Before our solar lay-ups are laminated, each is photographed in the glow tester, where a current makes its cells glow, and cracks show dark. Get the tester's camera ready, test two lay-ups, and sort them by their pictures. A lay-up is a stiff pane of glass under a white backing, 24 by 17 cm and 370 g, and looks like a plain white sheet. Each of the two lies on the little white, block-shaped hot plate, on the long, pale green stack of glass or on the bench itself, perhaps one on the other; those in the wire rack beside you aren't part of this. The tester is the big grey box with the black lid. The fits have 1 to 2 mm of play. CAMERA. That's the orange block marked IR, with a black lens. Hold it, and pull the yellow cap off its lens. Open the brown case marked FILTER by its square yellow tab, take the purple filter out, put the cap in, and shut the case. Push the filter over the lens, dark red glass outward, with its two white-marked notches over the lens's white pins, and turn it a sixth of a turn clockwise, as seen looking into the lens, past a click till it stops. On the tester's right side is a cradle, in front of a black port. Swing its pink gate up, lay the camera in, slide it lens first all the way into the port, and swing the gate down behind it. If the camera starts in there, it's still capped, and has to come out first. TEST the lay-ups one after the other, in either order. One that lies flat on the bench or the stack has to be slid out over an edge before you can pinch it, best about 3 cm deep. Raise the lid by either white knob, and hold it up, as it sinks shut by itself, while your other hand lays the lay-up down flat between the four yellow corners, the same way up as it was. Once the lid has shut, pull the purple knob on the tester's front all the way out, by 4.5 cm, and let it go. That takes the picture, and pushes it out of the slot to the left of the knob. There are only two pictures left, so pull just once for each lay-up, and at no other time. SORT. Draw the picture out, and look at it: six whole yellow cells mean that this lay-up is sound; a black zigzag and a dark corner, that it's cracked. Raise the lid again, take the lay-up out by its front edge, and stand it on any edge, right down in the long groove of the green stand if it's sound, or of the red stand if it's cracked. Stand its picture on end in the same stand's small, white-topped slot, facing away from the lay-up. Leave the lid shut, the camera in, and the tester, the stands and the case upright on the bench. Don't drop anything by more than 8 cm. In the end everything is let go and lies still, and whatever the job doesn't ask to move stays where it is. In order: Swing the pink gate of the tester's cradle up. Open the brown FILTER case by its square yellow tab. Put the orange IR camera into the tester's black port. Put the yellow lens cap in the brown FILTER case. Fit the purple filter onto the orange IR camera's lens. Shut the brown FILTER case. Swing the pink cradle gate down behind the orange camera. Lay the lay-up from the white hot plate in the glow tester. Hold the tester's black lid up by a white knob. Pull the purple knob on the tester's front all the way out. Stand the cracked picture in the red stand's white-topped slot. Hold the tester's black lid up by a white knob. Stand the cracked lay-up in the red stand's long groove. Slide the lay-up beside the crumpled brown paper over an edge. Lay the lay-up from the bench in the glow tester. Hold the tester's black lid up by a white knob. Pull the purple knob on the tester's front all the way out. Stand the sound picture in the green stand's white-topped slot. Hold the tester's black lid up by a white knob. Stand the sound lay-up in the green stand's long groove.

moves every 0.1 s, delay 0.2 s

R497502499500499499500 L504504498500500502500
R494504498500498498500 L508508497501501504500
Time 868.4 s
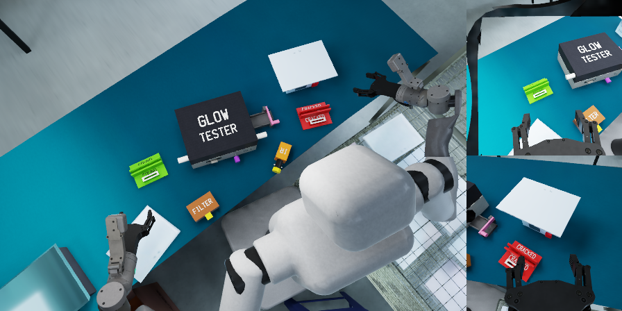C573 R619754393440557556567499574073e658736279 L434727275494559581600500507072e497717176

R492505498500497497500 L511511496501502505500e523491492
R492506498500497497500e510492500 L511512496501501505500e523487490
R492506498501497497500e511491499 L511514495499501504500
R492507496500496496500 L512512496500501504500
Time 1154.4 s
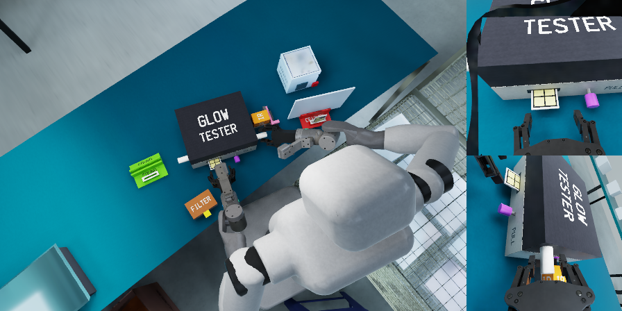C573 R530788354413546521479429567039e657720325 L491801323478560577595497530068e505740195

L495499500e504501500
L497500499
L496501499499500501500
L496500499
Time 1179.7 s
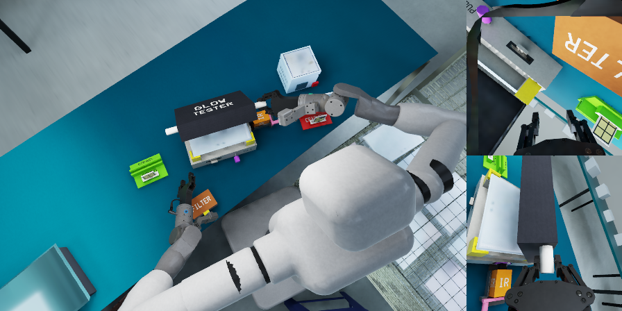C573 R525749369413546521479429567023e659710332 L462790314494551586439566457044e447696207

L510502501503498495500
L512500503505498494500
L515501503505497493500
L514501503505497493500e510517492
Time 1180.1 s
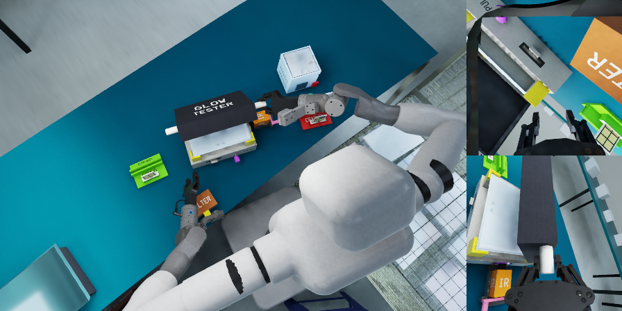C573 R525749369413546521479429567023e659710332 L466789315495546589445573459044e448700206

L514501504506497493494e511519492
L512501505506497493494
L512501507506497493500
L512500507505497494500
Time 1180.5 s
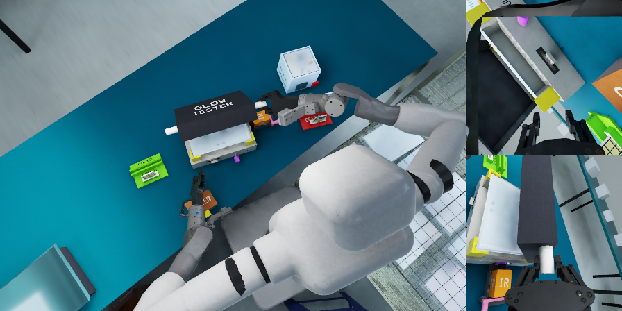C573 R525749369413546521479429567023e659710332 L471789317496539592453580463042e451706205

L511500507505497494500
L512500507506497493500
L512501507506497493500
L512501507505497493500
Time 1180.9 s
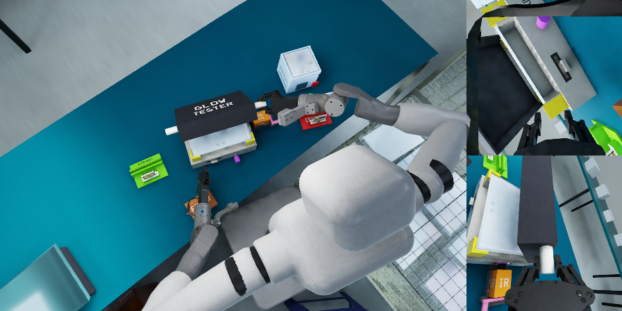C573 R525749369413546521479429567023e659710332 L477788320495531595463588469038e456714204

L511501508505497493494
L512500508506497493494
L512500508506497493500
L511500508506498493500
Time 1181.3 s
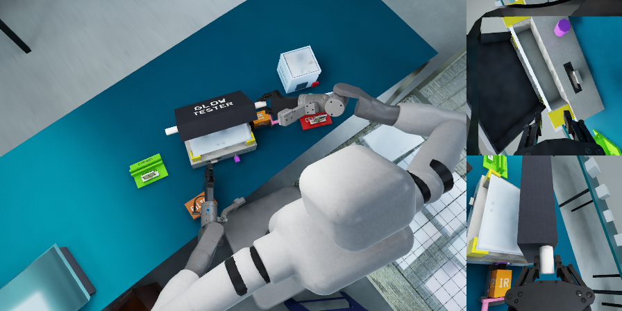C573 R525749369413546521479429567023e659710332 L481788323494523597473593476035e460721204

L507501505503499496500
L505501505503498497500
L507500506504498496500
L508500506504498495500
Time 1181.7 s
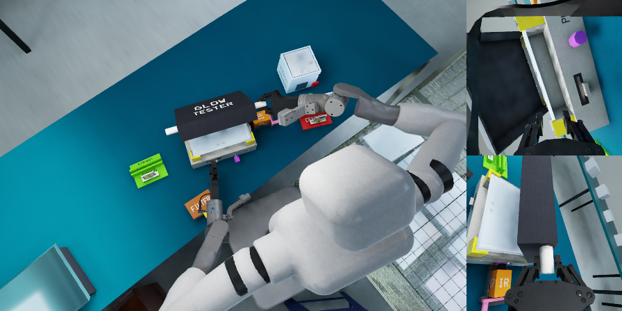C573 R525749369413546521479429567023e659710332 L485788326493517598481596482033e465726204

L507500505503498496500
L507500505503498496500e513511499
L506500505503499496500e513510499
L504501502502499497500
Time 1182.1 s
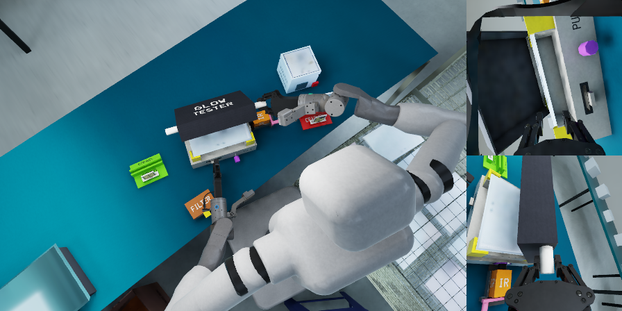C573 R525749369413546521479429567023e659710332 L488787328491513599487598486033e469730205

L503501502502499498494
L504501502502499498494
L504501503502499497500
L504500503502499497500
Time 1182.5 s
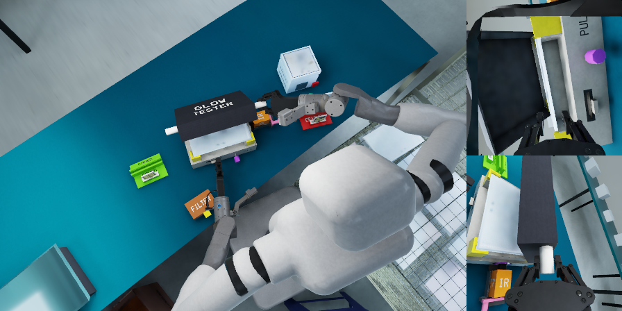C573 R525749369413546521479429567023e659710332 L490787330490510599491599490029e473733205

L504500503502499498500
L503500502
L503500502502499499500
L503500502502499498500
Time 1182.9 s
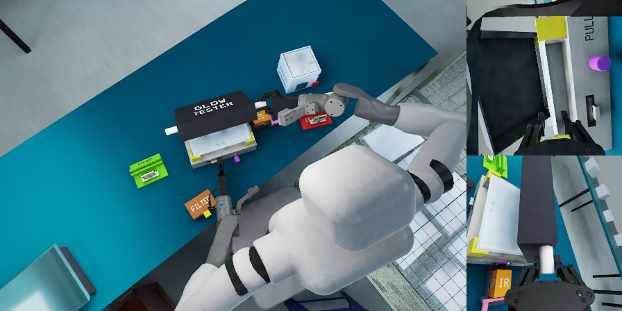C573 R525749369413546521479429567023e659710332 L491787331488507599495600492027e475735205

L503501502
L503501502501500498500
L503501501
L503501501501500499500
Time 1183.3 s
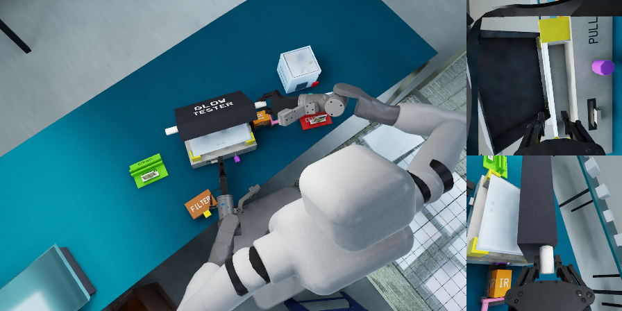C573 R525749369413546521479429567023e659710332 L492787332487506599496600494027e476737206

L503500502501499499500
L504500502501499498500
L504501501502500498500
L504501501
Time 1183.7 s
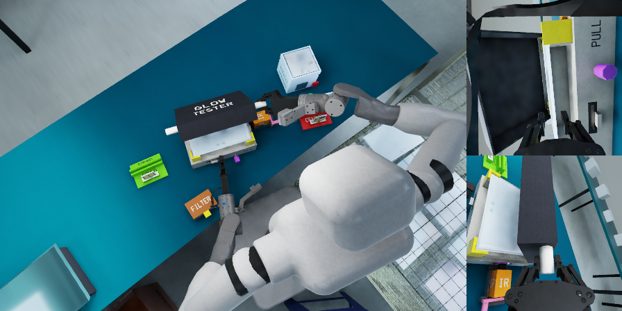C573 R525749369413546521479429567023e659710332 L493787332487504599498600495027e478738206

L503502501500500499500
L502501501
hold
hold
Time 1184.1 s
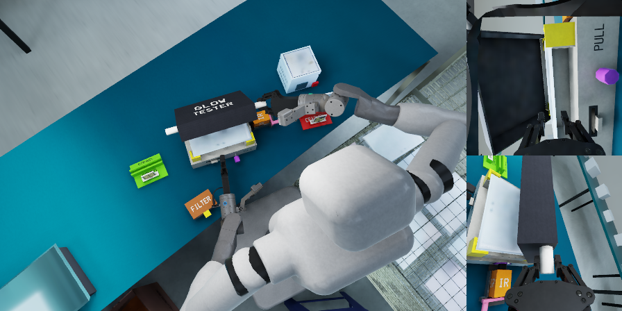C573 R525749369413546521479429567023e659710332 L494786333487503599500600497027e479739207

hold
L500501506
L500501512
L500500514
L500500513501500500500
L500500508
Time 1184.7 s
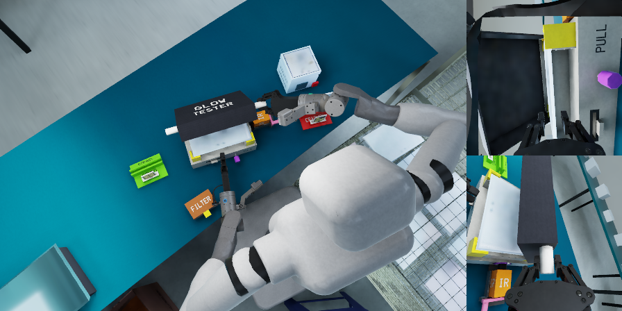C573 R525749369413546521479429567023e659710332 L494787336486503599500600497027e479740209

L500500507
L500501508
L499500510
L499500509
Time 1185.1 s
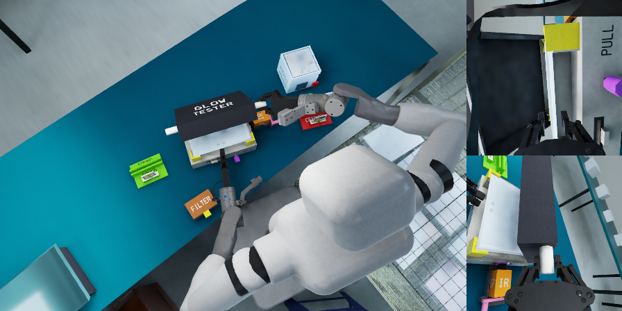C573 R525749369413546521479429567023e659710332 L493787339486502599500600498027e480741211

L500500508
L500501506
L500500506
L500500506
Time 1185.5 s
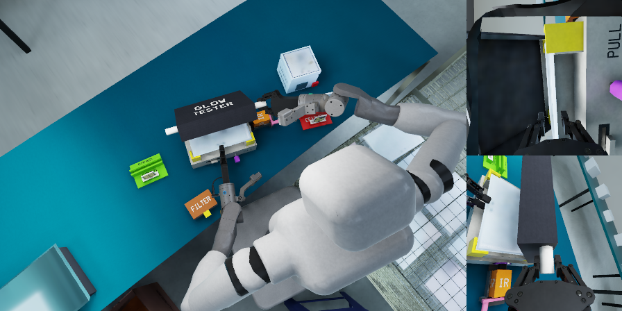C573 R525749369413546521479429567023e659710332 L493787343486502599500600498027e480743214

L500500506
L500501505
L500501504
L501500503
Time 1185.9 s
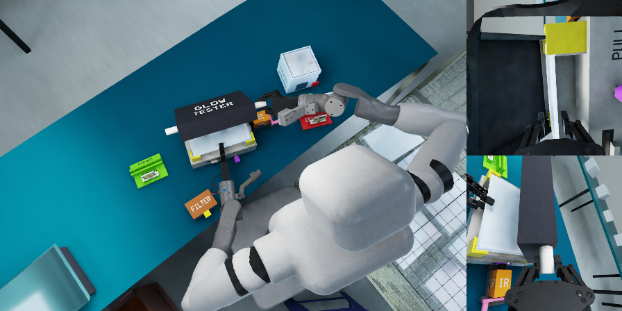C573 R525749369413546521479429567023e659710332 L493787345486502599500600498027e481743215

L501500503
L500500503
L500501503
L500501503
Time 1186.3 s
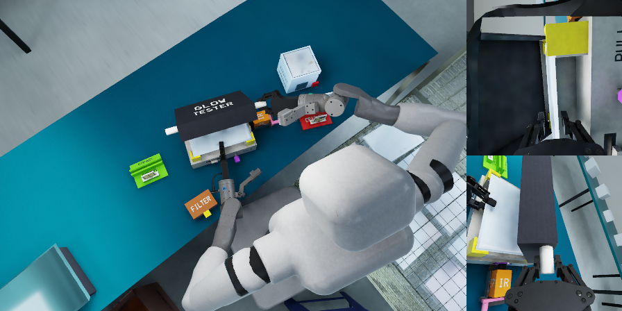C573 R525749369413546521479429567023e659710332 L492787346486502599500600498027e481744216

L500500503
L500500503
L501501503
L501501503
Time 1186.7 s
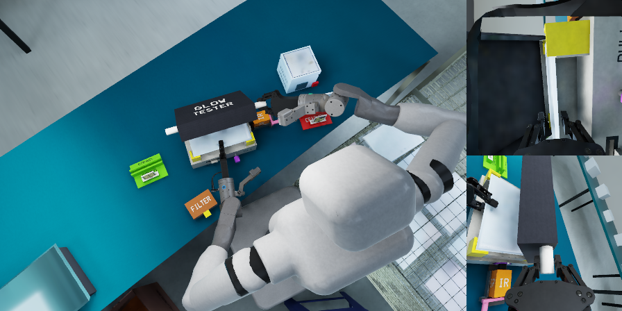C573 R525749369413546521479429567023e659710332 L492787347486502599500600498027e481744217

L500500503
L500500503
L500500503
hold
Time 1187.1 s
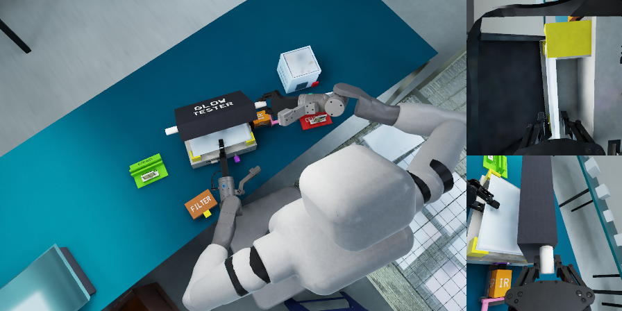C573 R525749369413546521479429567023e659710332 L492787349486502599500600498027e481744218

L500501501500500499473
L501501500500500499473
L500500500500500500485
hold
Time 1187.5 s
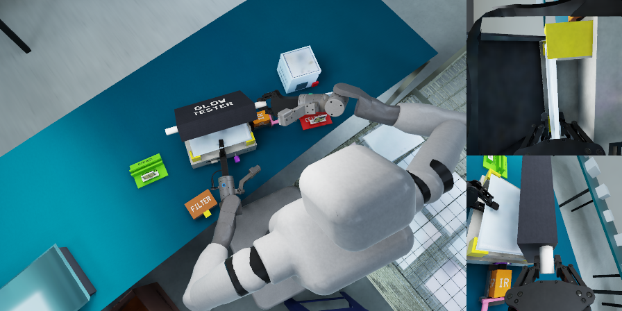C573 R525749369413546521479429567023e659710332 L492787349486502599501600498010e481745218

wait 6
L500495500
L500491500
L500488500
L500485501
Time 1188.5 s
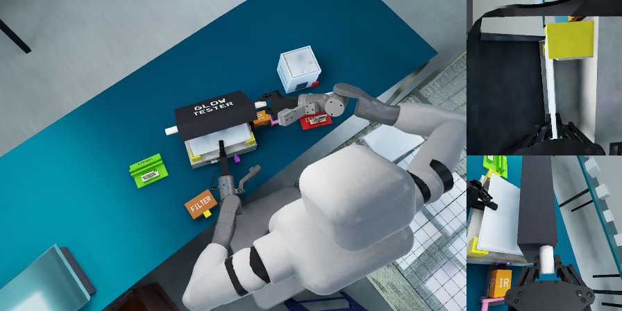C573 R525749369413546521479429567023e659710332 L492787349486503599501600497005e481745218

L501485496
L503488490
L504491487
L503491490
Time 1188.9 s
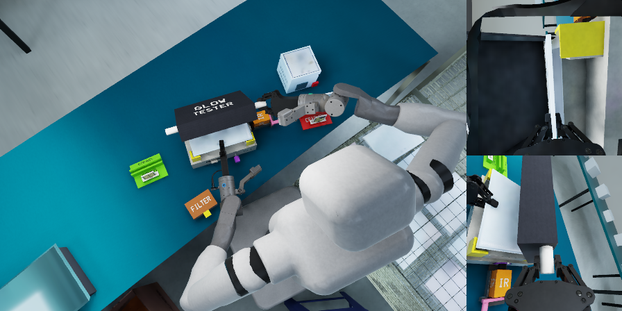C573 R525749369413546521479429567023e659710332 L493783348486504599501600496005e479743216

L503491490
L503492488
L504492487
L504493487
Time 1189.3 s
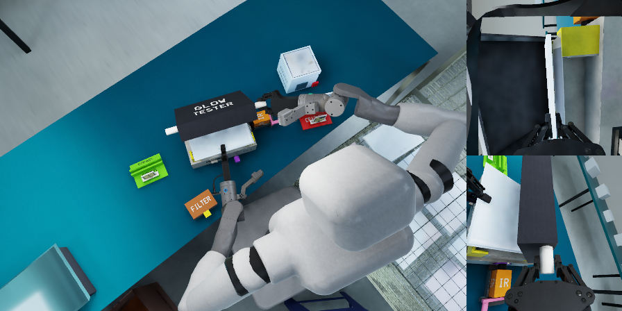C573 R525749369413546521479429567023e659710332 L494782344486504599501600496005e479741213

L504492487
L503493487
L502492487501499500496
L501492486
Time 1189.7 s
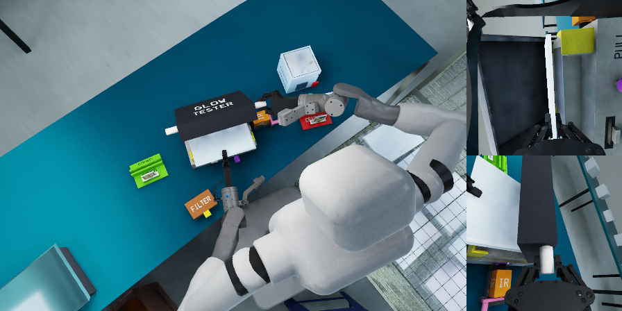C573 R525749369413546521479429567023e659710332 L496781337486504599501600496005e478739208

L501491486
L500492487500500500496
L499492487
L499492490
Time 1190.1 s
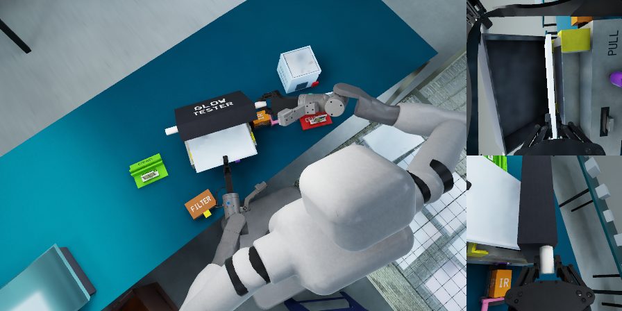C573 R525749369413546521479429567023e659710332 L496780331486505599501600495005e477736204

L495492492500499499496
L491490492
L489490492499498500496
L489490491499498499496
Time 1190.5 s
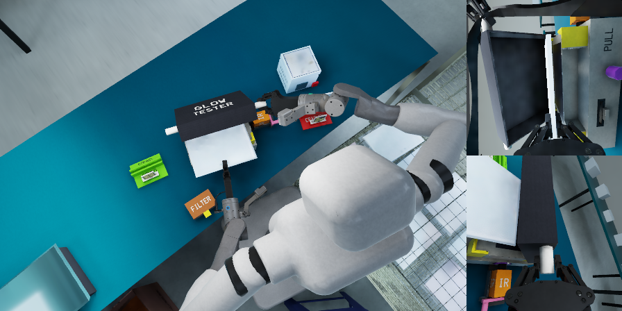C573 R525749369413546521479429567023e659710332 L495778327485507599502600493005e475732201

L490490491499499499496
L490490492499499500496
L489490493499499499496e496488491
L489490493e496487491
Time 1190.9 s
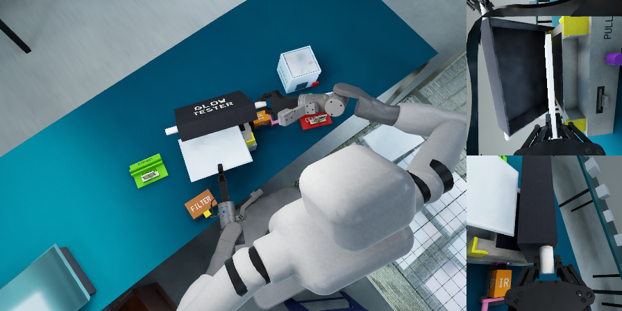C573 R525749369413546521479429567023e659710332 L491776323483511598504599490005e472727198

L488490492499499499496
L489490492499499499496
L489490493499499500496
L489490493499499500496
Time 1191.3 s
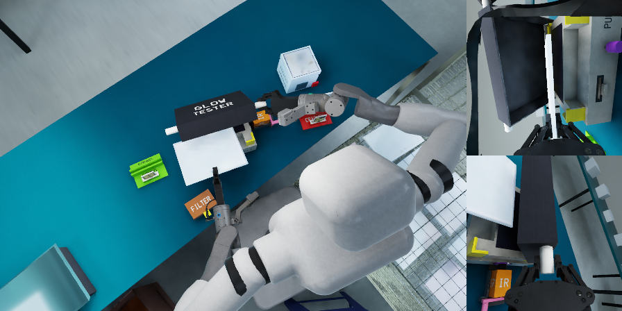C573 R525749369413546521479429567023e659710332 L487775320483514597506599487005e470723195

L492491495
L492491495500499500496
L490491494499498499496
L488490493
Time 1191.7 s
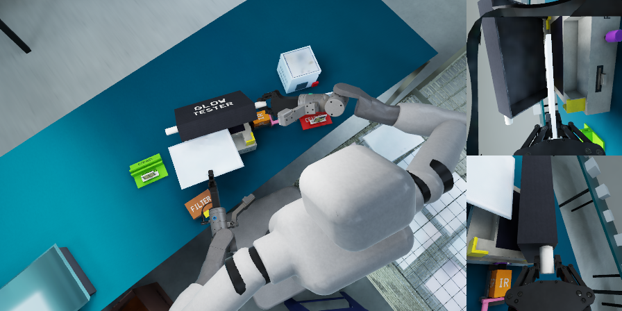C573 R525749369413546521479429567023e659710332 L483773316481518597507598484005e466716194

L489489493500499500496
L489490493499499499496
L489489494499499499496
L492491496
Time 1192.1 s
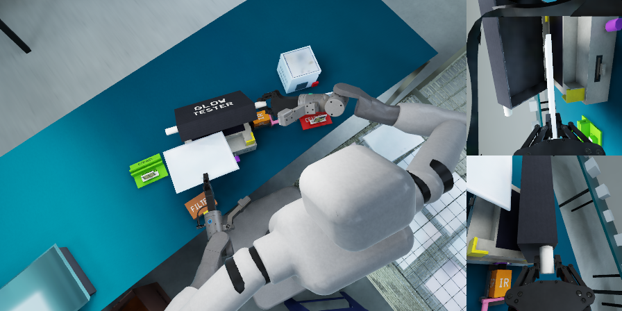C573 R525749369413546521479429567023e659710332 L479771313480521596509598481005e462711193

L492491496500500500496
L490491494499499500496
L490489494499499500496
L490490493499499499496
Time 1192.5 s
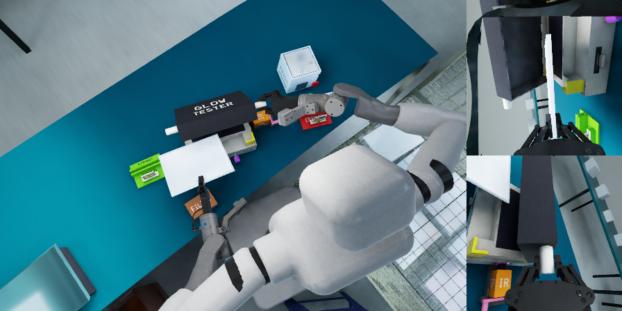C573 R525749369413546521479429567023e659710332 L475769310479524595511597478005e458704193

L490490493499500500496
L490490493499500500496e489477508
L493492496e493484505
L493493496499499499496
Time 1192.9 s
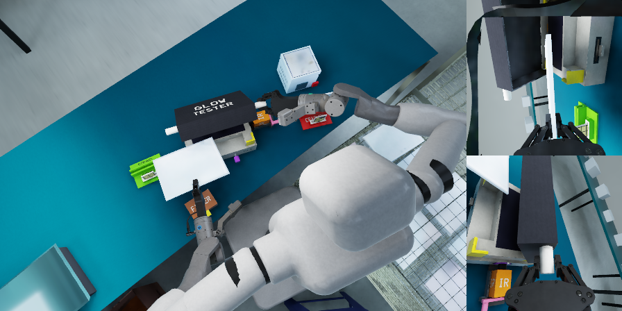C573 R525749369413546521479429567023e659710332 L471767306477528593513596475005e453695197

L491492494
L492490495499500500496
L493493494
L496492494498503501496
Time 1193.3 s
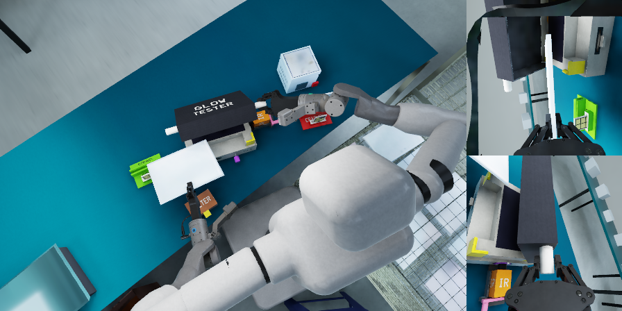C573 R525749369413546521479429567023e659710332 L466765303475530592516595473005e447685205

L491492493498500500496
L494492497
L493493497499500500496e502484500
L490493495498499499496e503480500
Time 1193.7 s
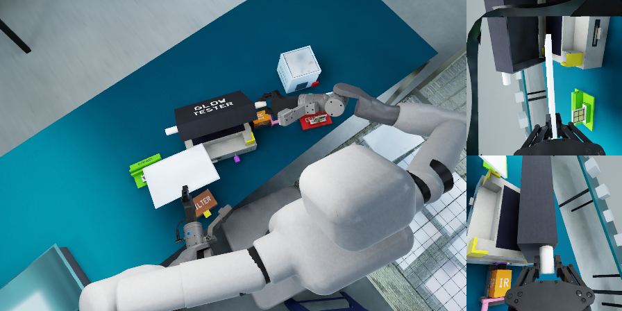C573 R525749369413546521479429567023e659710332 L463763300476534591516594469005e440674224

L487490495499499499496
L487490495499499499496
L488492494498499500496
L490492495498500500496e505482496
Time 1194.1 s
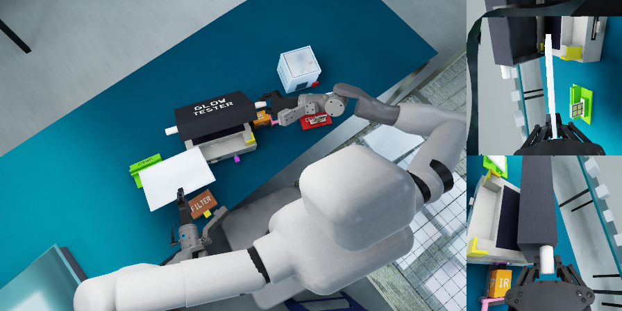C573 R525749369413546521479429567023e659710332 L460762298475537589518592466005e441668226

L489493497497500499496e507479492
L485492498497498498496
L484492499497499499496
L486493498496499499496
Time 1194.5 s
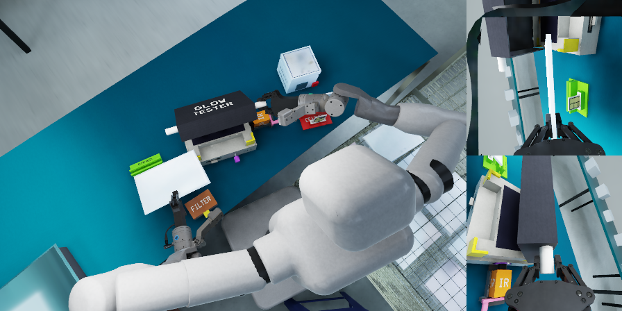C573 R525749369413546521479429567023e659710332 L455760295475543587521590461005e443658228

L486494501495499498496e512475494
L486495504494500497496e514475488
L482492506495499498496
L486493505497500500496
